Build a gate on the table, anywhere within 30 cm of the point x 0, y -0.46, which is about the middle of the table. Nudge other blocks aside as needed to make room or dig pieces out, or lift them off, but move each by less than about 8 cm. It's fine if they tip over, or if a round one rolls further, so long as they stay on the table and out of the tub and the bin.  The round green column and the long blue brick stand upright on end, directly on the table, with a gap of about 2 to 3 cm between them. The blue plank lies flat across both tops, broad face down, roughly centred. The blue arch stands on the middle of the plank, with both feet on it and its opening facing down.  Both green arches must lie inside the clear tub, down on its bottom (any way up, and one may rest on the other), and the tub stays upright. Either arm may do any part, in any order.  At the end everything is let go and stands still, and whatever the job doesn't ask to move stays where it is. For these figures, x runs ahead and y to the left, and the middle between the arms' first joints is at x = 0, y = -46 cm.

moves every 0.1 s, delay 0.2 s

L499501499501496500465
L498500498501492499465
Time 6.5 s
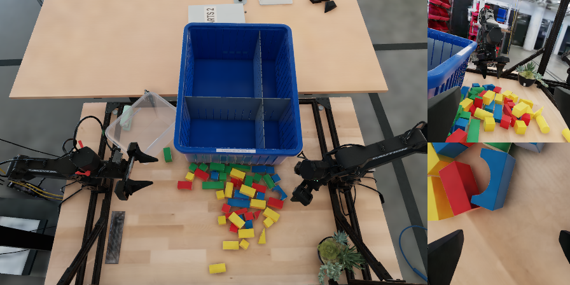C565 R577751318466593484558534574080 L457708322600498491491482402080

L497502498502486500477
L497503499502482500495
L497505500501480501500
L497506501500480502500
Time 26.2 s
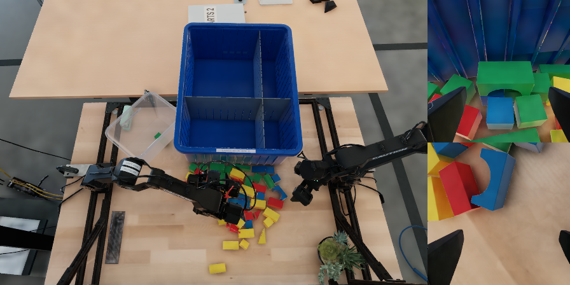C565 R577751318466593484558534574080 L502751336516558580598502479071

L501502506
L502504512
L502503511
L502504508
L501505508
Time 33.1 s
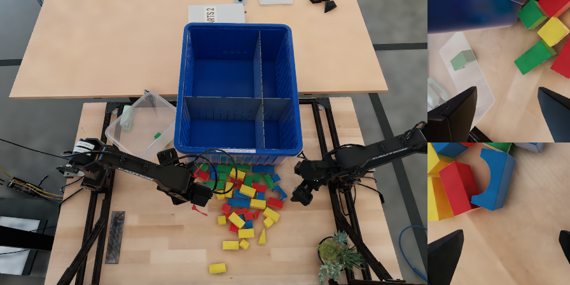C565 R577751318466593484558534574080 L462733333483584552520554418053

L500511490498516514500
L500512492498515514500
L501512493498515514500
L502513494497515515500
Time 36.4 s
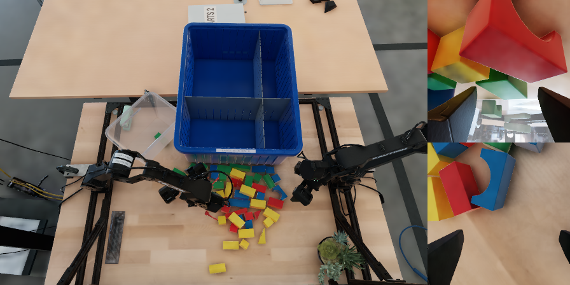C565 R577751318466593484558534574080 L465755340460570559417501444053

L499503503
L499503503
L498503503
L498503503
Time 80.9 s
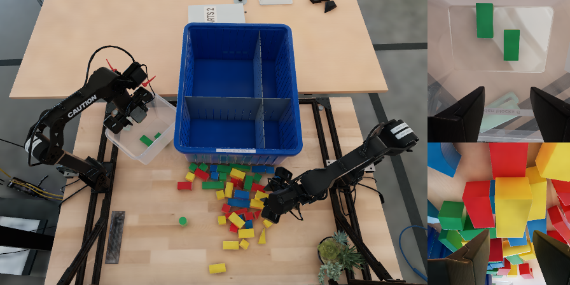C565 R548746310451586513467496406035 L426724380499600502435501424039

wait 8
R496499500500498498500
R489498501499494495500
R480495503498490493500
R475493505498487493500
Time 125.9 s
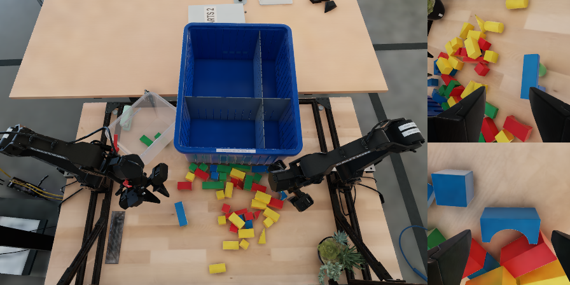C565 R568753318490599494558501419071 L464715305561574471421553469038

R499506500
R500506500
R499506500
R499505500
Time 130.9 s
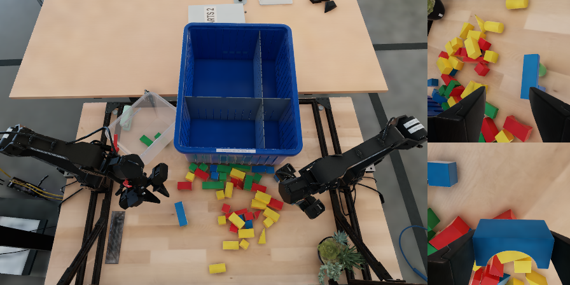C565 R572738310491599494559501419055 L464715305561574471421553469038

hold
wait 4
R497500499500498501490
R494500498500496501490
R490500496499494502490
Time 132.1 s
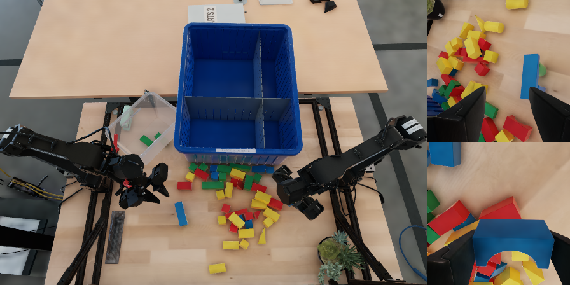C565 R567738308486599492567503426055 L464715305561574471421553469038

R475499491500486508490
R473500491500484508490
R471500491501482509490
R469499490502482510490
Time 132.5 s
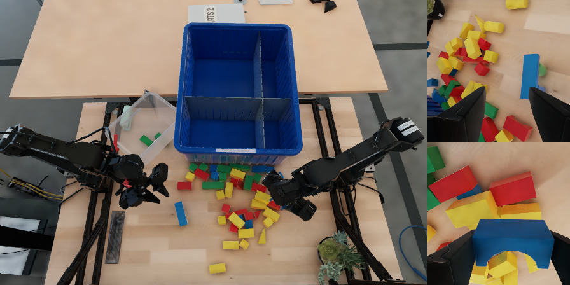C565 R557739305479597488580510440055 L464715305561574471421553469038

R467498490502481512490
R466498490503480512490
R465498491505479513490
R464497491506479514490
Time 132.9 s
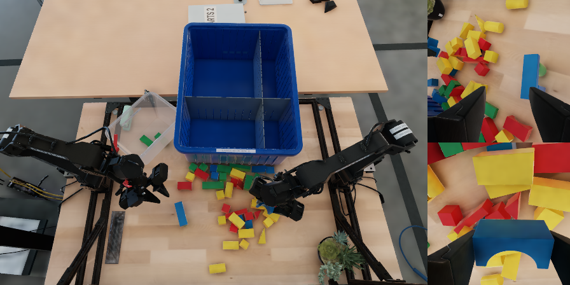C565 R544739302469594483590524463055 L464715305561574471421553469038

R463498492507479515490
R462497493508479516490
R462496492509478516490
R462495493510478517490
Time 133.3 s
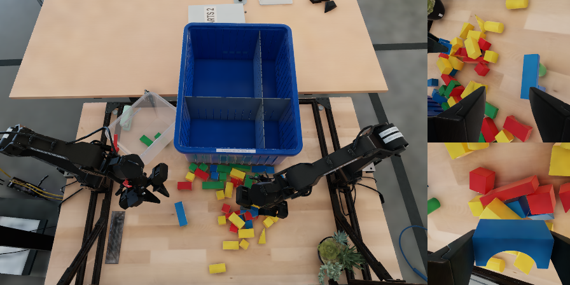C565 R530739299458588480591541490055 L464715305561574471421553469038

R463494495512479518490
R463495495513480518490
R464495496514481519490
R465494497515482519490
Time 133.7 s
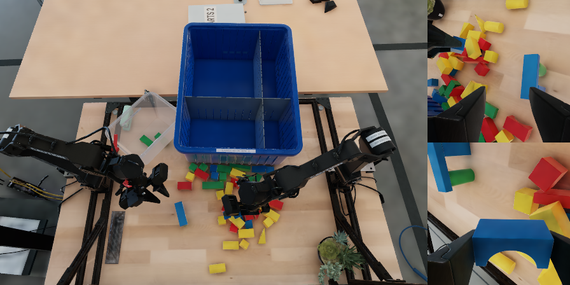C565 R512737296443579477574562526055 L464715305561574471421553469038

R466493498515483519490
R467493499516483519490
R469493500517484520490
R471493501518486520490
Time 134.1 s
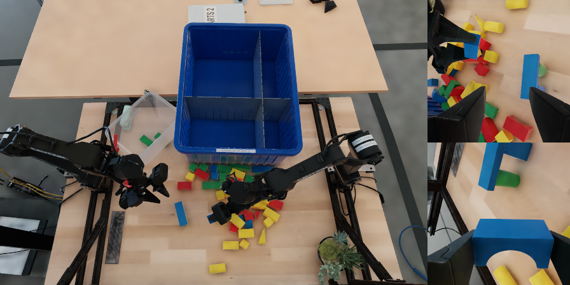C565 R499735295431568475550570551055 L464715305561574471421553469038

R473493501519487520490
R475494501519488519490
R476494502519489518490
R478493503518491518490
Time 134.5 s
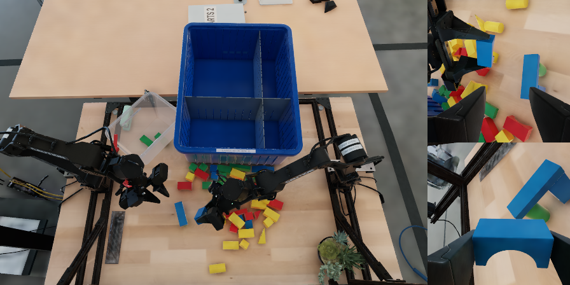C565 R486732294419552474514562577055 L464715305561574471421553469038

R480493504518492517490
R483494504518493517490
R484494504517494516490
R486495504516495515490
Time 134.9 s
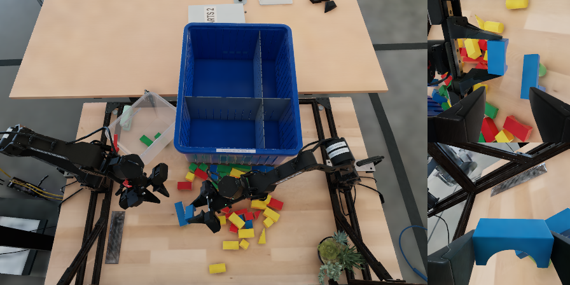C565 R478729295411537473490542590055 L464715305561574471421553469038

R488495504515496514490
R490496503515496513490
R491496503514497512490
R492496503512498510490
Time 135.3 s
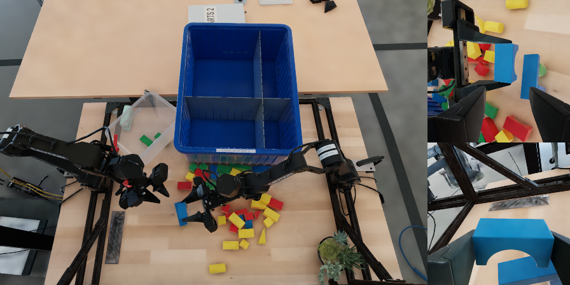C565 R473727296407524473478519596055 L464715305561574471421553469038

R494496503510499509490
R495496503508499507490
R496498502507499506490
R498499501505499504490
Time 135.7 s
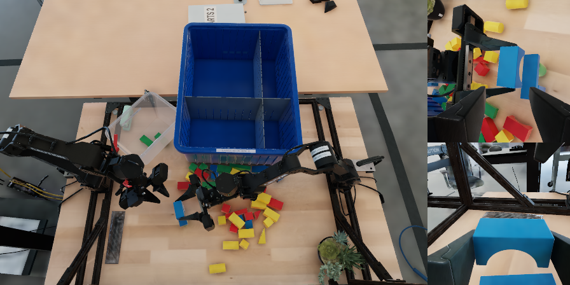C565 R471726296405517474474504596055 L464715305561574471421553469038

R499499500503499503490
hold
hold
hold
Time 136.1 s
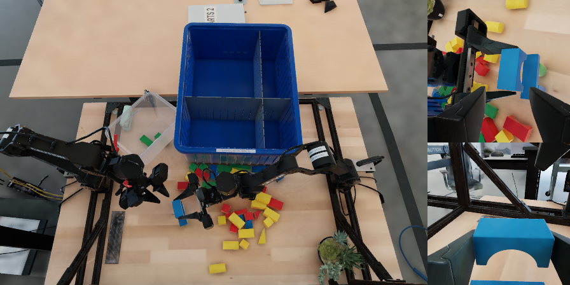C565 R470725297405513473473497596055 L464715305561574471421553469038

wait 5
R500505500
R500511499
R500513499
R500513500
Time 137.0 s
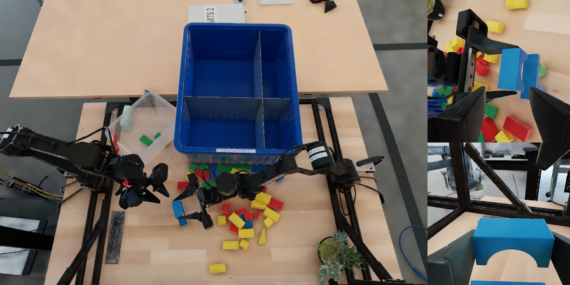C565 R470727297404512473472497596055 L464715305561574471421553469038

R500511500
R500511500
R501508500
R501508500
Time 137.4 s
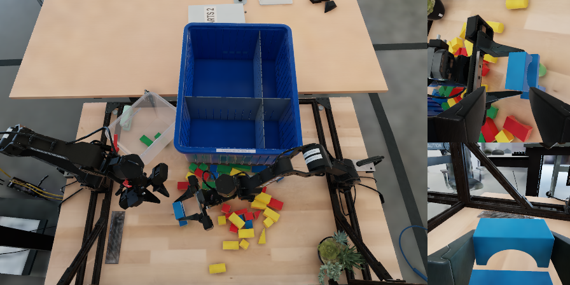C565 R470731296405512473472497596055 L464715305561574471421553469038

R500507500
R500507500
R500506500
R500505500
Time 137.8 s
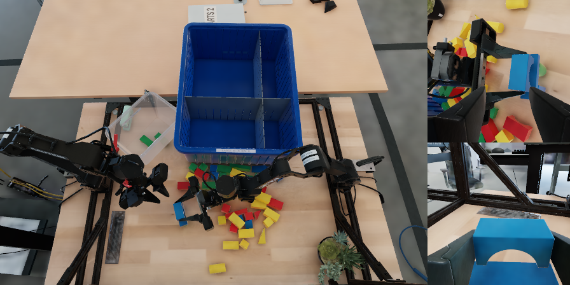C565 R470734296405513473472497596055 L464715305561574471421553469038

R500506500
R500505500
R500504500
R500504500
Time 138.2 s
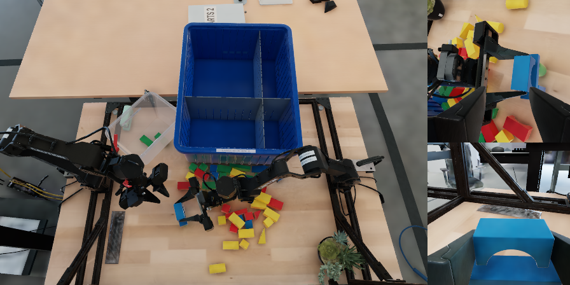C565 R470735296405513473472497596055 L464715305561574471421553469038

R500504500
R500503500
R500503500
R500503500
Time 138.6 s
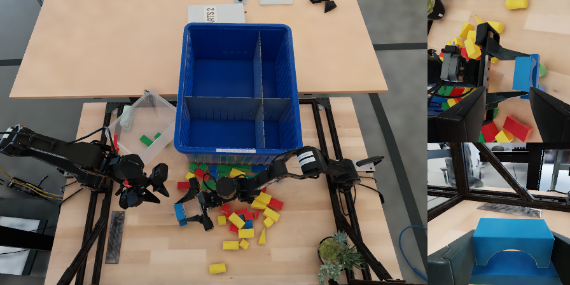C565 R470737296405513473472497596055 L464715305561574471421553469038

hold
R500503500
R500503500
R500503500
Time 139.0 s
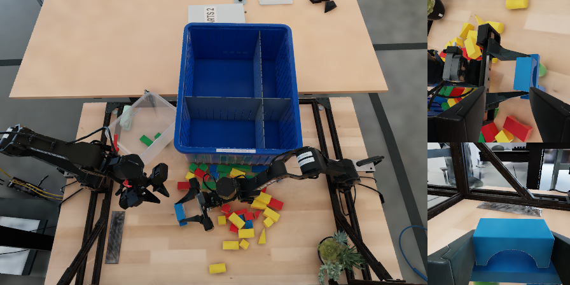C565 R470738296405513473472497596055 L464715305561574471421553469038

R500503500
R500503500
R500503500
R500503500
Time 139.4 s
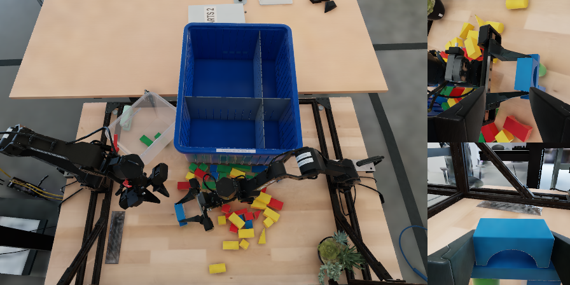C565 R470739296405513473472497596055 L464715305561574471421553469038

R500502500
hold
R500502500
R500502500
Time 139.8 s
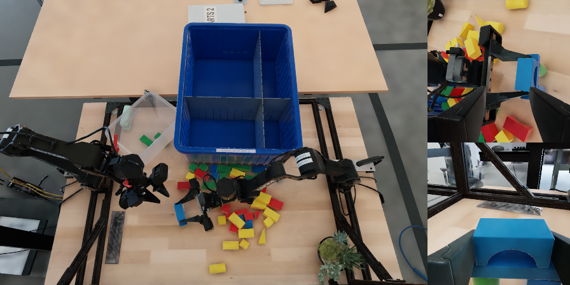C565 R470739296404512473472497596055 L464715305561574471421553469038

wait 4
R500501500500500500514
R500501500500500500512
R500500500500500500511
hold
hold
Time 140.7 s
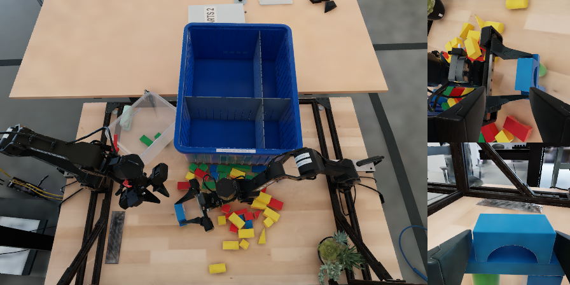C565 R470740296405513473472497596066 L464715305561574471421553469038

hold
R501494501
R501487501
R501489501
R504490501
R508491502
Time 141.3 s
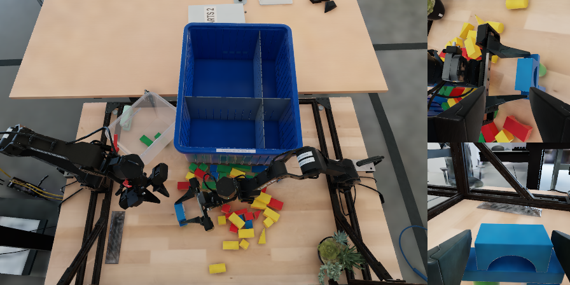C565 R470736297405512473472497596066 L464715305561574471421553469038

R510489503
R510488504
R507492503
R507493502
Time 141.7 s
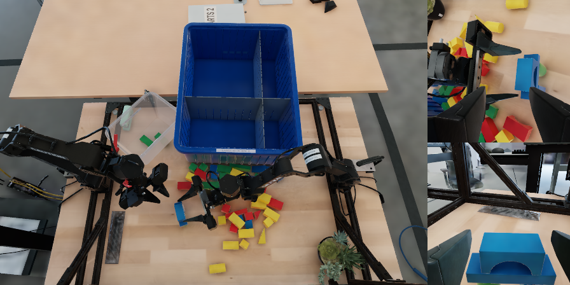C565 R474732298405513473472497596066 L464715305561574471421553469038

R509491503
R510490503
R510490503
R510490504
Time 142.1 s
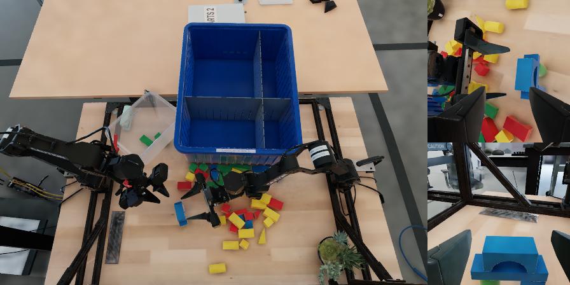C565 R477728299405512473472497596066 L464715305561574471421553469038

R507494502
R507493502
R509492503
R507493503
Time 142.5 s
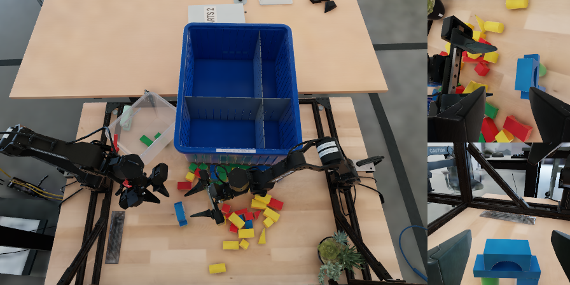C565 R480725300405513473473497596066 L464715305561574471421553469038

R503497501
hold
hold
hold
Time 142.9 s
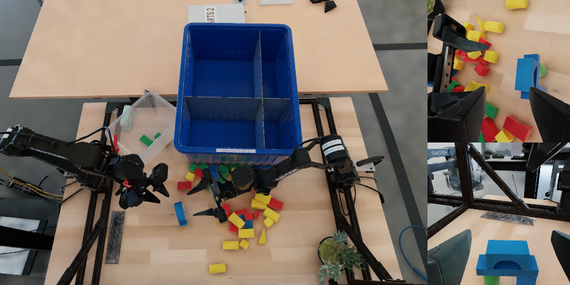C565 R482723301405512473472497596066 L464715305561574471421553469038

hold
hold
hold
hold
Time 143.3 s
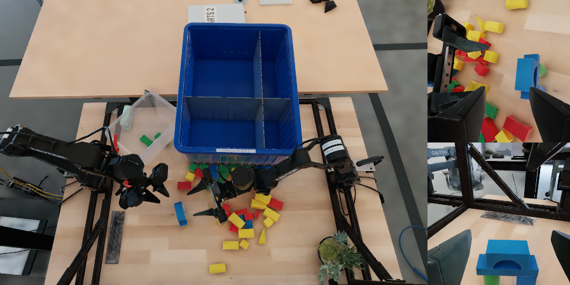C565 R482723301405512473472497596066 L464715305561574471421553469038

hold
hold
hold
hold
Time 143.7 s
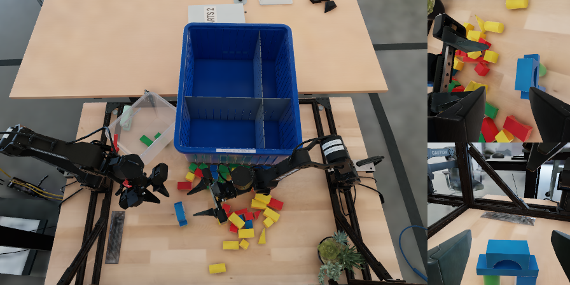C565 R482723301405512473472497596066 L464715305561574471421553469038

hold
hold
hold
hold
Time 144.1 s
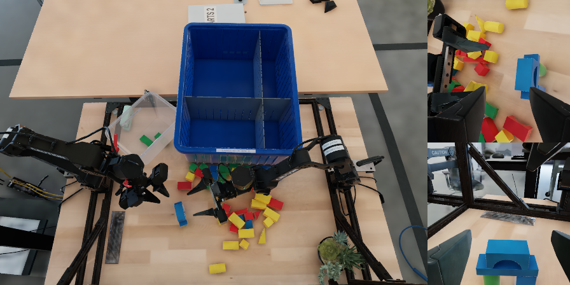C565 R482723301405512473472497596066 L464715305561574471421553469038

done
